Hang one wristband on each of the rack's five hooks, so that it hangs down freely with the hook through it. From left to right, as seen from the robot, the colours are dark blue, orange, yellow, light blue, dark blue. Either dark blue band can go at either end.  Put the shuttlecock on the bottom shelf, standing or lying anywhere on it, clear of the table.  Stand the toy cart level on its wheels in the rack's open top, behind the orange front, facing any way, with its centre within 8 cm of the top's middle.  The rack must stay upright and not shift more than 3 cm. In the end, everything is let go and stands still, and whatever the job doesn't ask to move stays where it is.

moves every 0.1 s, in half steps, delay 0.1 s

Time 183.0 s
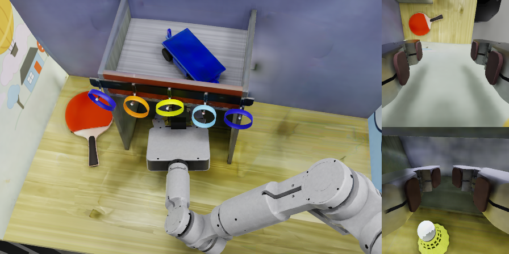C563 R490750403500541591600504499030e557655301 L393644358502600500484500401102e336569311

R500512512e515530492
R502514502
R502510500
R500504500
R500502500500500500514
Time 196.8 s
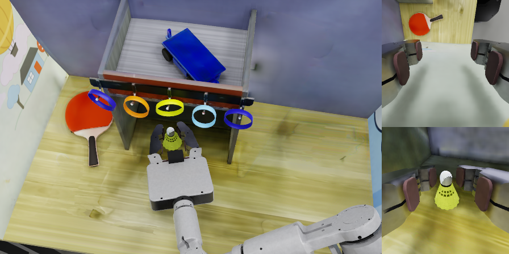C563 R484755380486541590599504513049e575680290 L393644358502600500484500401102e336569311

hold
hold
hold
hold
hold
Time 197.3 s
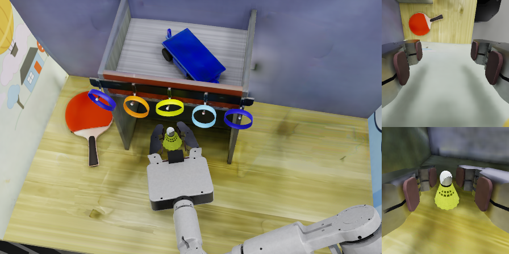C563 R484755380486541590599504513049e575680290 L393644358502600500484500401102e336569311

hold
hold
hold
hold
hold
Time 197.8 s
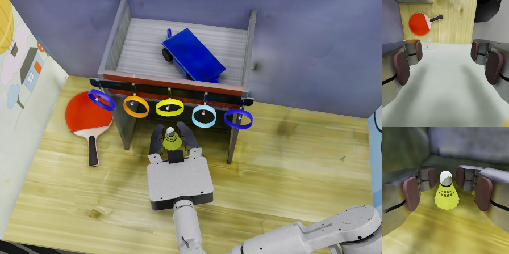C563 R484755380486541590599504513048e575680290 L393644358502600500484500401102e336569311

hold
hold
hold
R500500500500500500505
hold
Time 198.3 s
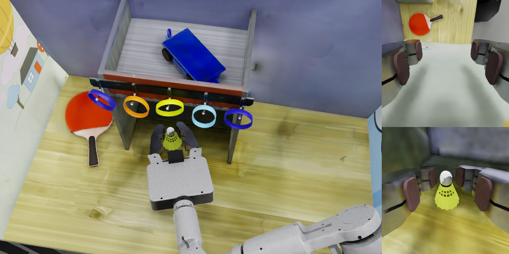C563 R484755380486541590599504513048e575680290 L393644358502600500484500401102e336569311

hold
hold
hold
hold
hold
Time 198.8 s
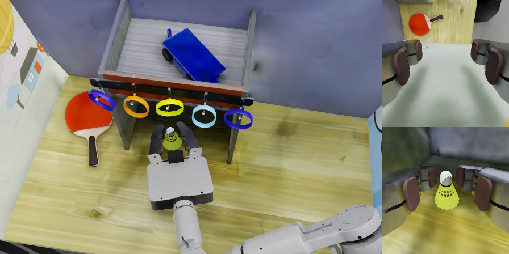C563 R484755380486541590599504513049e575680290 L393644358502600500484500401102e336569311

hold
hold
hold
R500500500500500500505
hold
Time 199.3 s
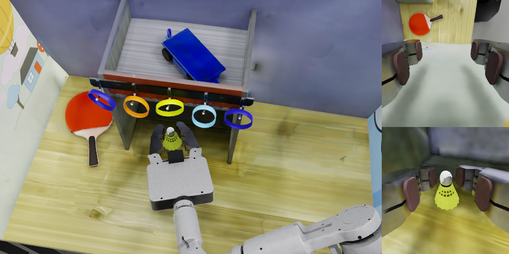C563 R484755380486541590599504513049e575680290 L393644358502600500484500401102e336569311

hold
hold
hold
hold
hold
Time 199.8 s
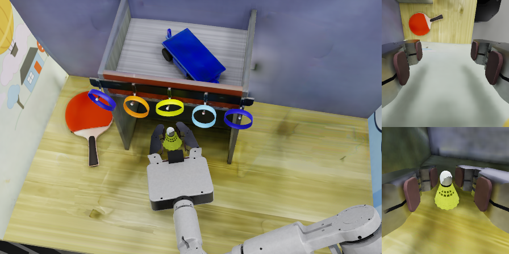C563 R484755380486541590599504513048e575680290 L393644358502600500484500401102e336569311

hold
hold
hold
hold
hold
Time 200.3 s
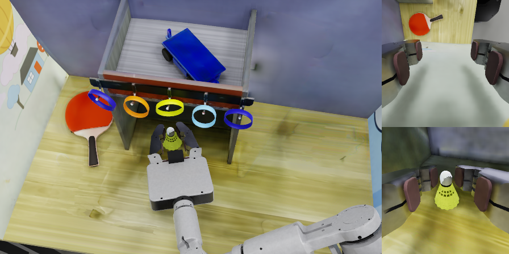C563 R484755380486541590599504513047e575680290 L393644358502600500484500401102e336569311

R500500498
R500502498
R501504496
R501502496
R500500498500500500493
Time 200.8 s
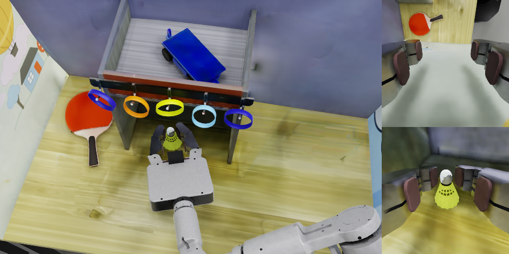C563 R484756380486541590599504513045e575681289 L393644358502600500484500401102e336569311

R500500500500500500492
R500500500500500500506
hold
hold
hold
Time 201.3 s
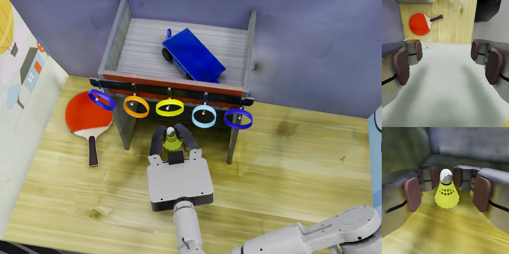C563 R484756380486541590599504513036e575681289 L393644358502600500484500401102e336569311

hold
hold
hold
hold
hold
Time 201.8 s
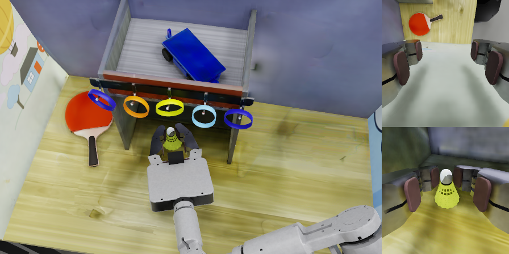C563 R484756380486541590599504513038e575681289 L393644358502600500484500401102e336569311

hold
hold
hold
hold
hold
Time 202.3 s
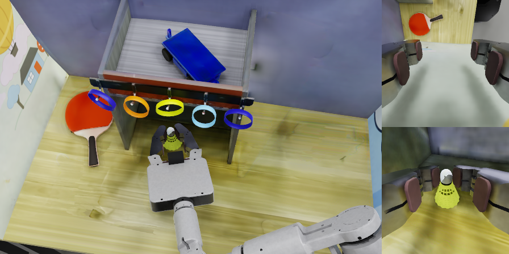C563 R484756380486541590599504513036e575681289 L393644358502600500484500401102e336569311

hold
hold
hold
hold
hold
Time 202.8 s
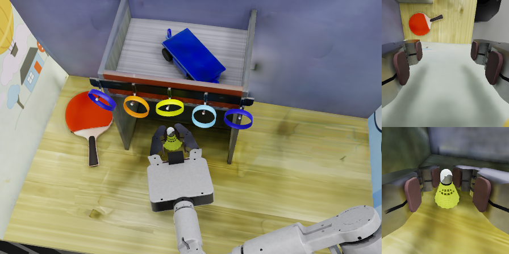C563 R484756380486541590599504513034e575681289 L393644358502600500484500401102e336569311

R500500500500500500505
hold
hold
hold
hold
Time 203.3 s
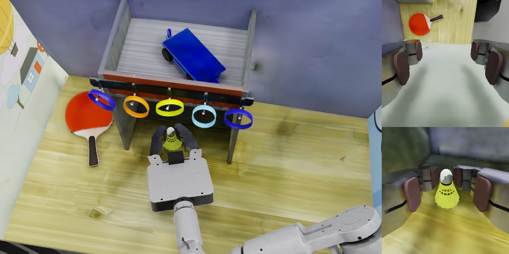C563 R484756380486541590599504513036e575681289 L393644358502600500484500401102e336569311

hold
hold
hold
hold
hold
